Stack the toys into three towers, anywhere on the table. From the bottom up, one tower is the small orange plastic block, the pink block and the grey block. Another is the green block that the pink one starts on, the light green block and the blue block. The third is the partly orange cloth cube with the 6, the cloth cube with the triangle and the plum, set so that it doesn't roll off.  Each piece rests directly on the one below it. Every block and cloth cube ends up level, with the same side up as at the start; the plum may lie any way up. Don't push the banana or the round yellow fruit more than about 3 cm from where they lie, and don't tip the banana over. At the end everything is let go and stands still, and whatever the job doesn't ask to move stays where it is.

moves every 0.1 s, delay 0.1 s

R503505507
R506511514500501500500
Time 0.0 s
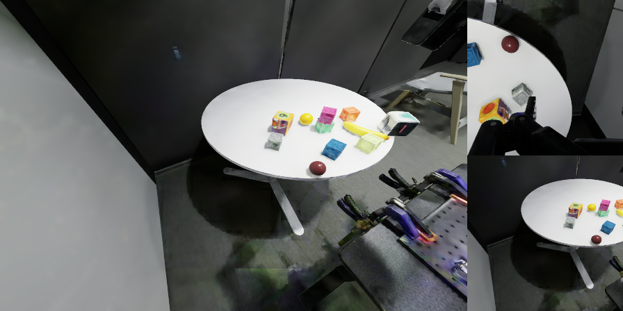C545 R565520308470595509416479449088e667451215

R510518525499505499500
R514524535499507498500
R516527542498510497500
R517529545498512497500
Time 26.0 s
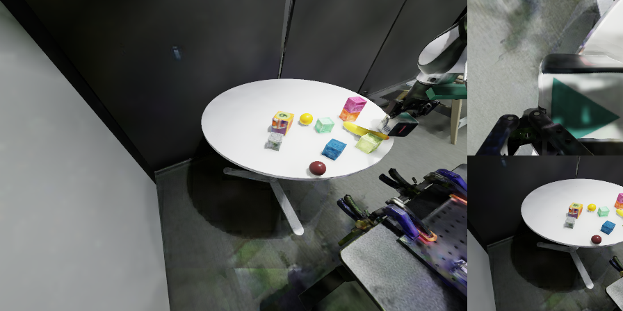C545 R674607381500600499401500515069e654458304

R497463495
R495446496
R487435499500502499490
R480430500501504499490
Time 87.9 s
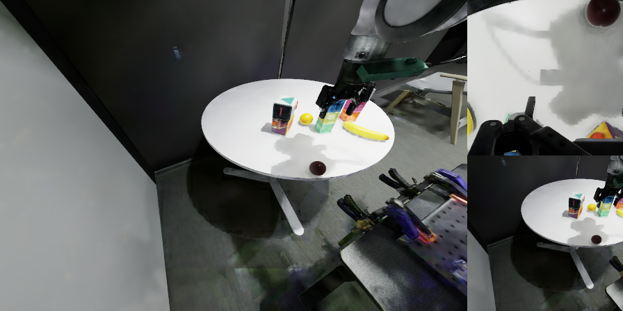C545 R584578355499600498400499490089e631442273

R481508461502499499500
R481510461502499499500
R481514462502499499500
R481518464502499499500
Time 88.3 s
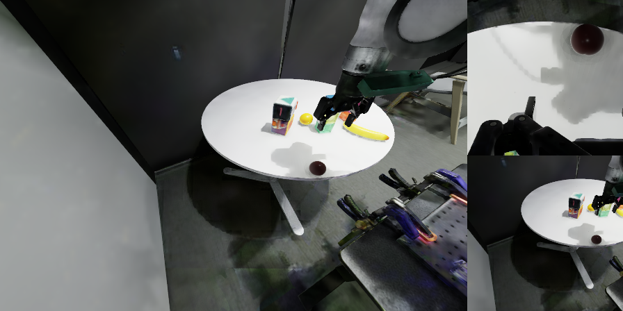C545 R578581343499600498401499487089e631441269

R483522469
R486524475501499499500
R489523482
R491524489
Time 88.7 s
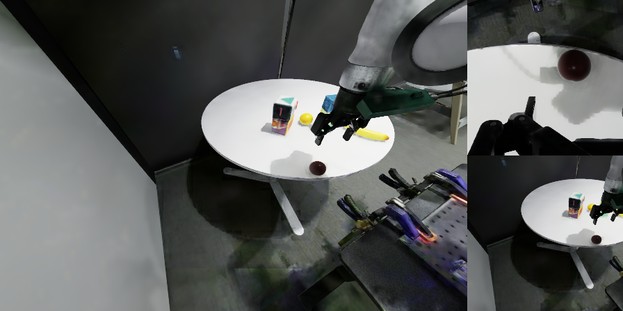C545 R574586333499600499401499485089e630441268

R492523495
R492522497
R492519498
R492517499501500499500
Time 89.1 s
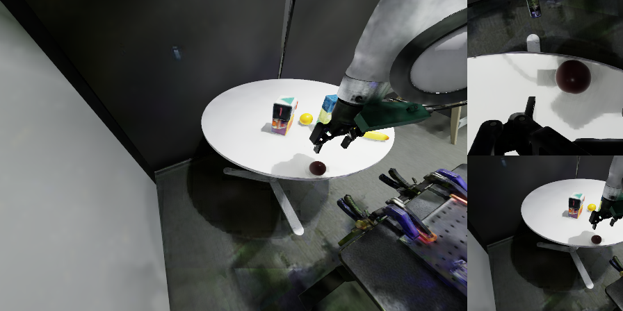C545 R574591331499600499401499485089e628442271

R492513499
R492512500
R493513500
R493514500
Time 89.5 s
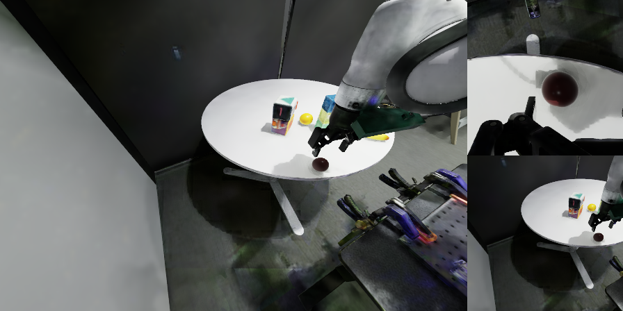C545 R573594330499600499401499484089e626443273

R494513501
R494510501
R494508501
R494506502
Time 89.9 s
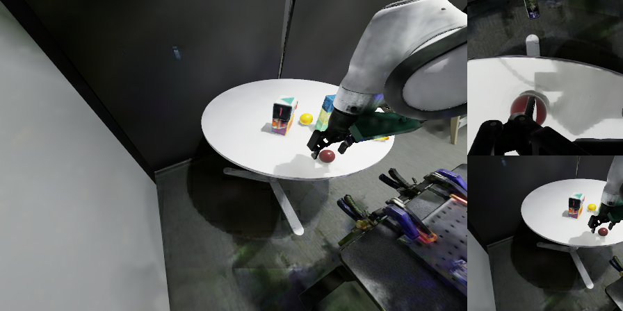C545 R573596330499600499401499484089e625444275

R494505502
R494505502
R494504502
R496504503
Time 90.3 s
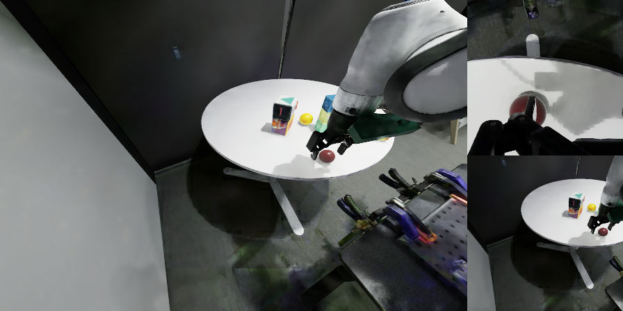C545 R572597330500600500401500484089e624444275

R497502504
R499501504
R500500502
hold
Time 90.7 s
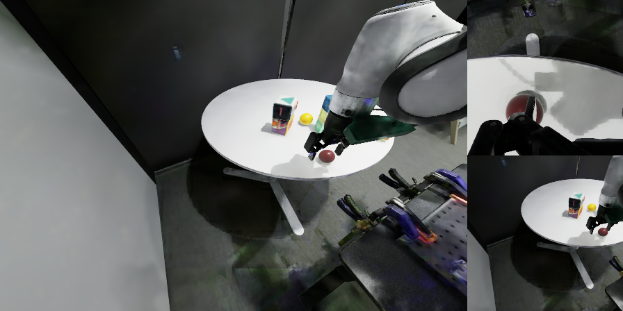C545 R571598331500600500401500485089e623445277

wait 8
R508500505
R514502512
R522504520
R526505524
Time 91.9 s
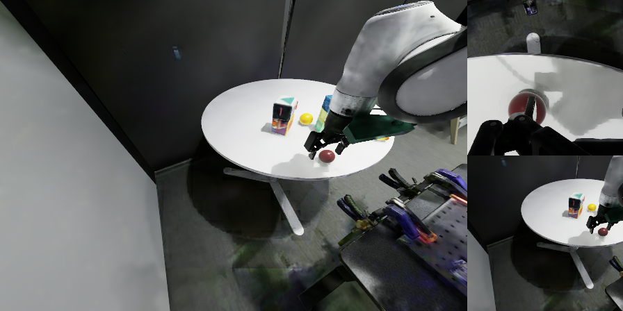C545 R573598332500600500401500486089e624445277

R525506524
R521507521
R516508518
R512507516
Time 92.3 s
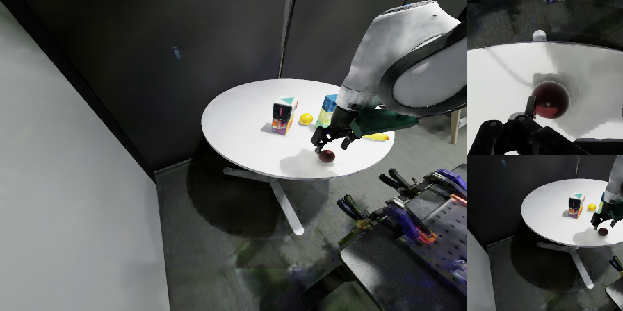C545 R580598337501600500401501487089e625445279

R509507515
R508506514
R506506512
R506505512
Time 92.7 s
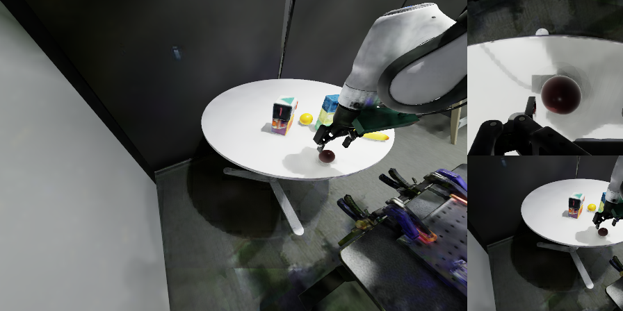C545 R583599340501600500401501486089e625445280

R506505512
R507505513
R506505512
R504505510
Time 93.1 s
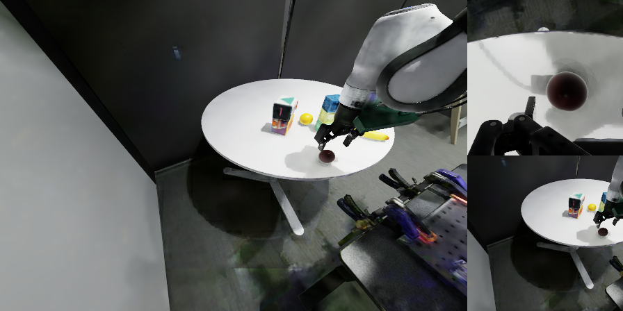C545 R585600342501600500401501486089e626446281

R502505508
R500505506
R500504506
R500504505
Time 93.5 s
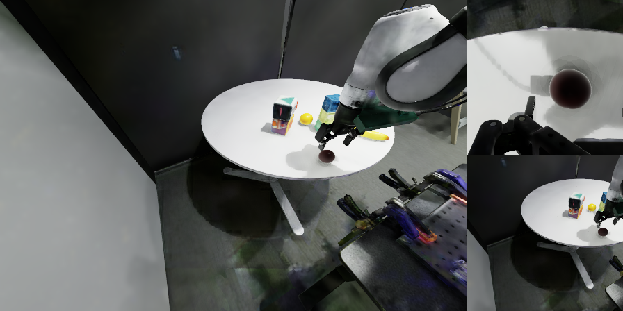C545 R585600343501600500401501486089e626446282

R500503503
R499502501
R498500499
R497499498
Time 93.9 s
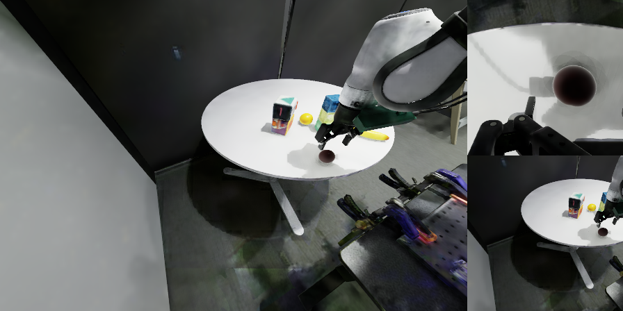C545 R586601344500600500401500484089e625447283

R498498498
R499498498
hold
hold
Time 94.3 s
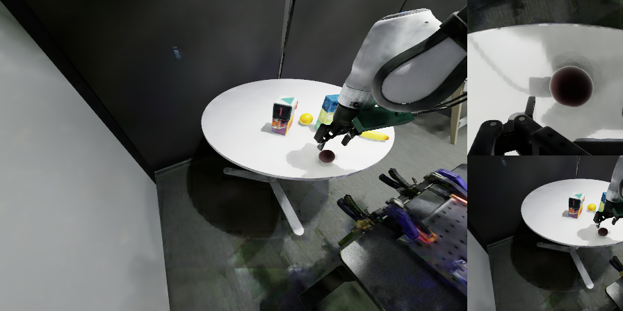C545 R585601344500600500401500484089e625447283

hold
hold
hold
R500505500501500500486
R499512502501500501486
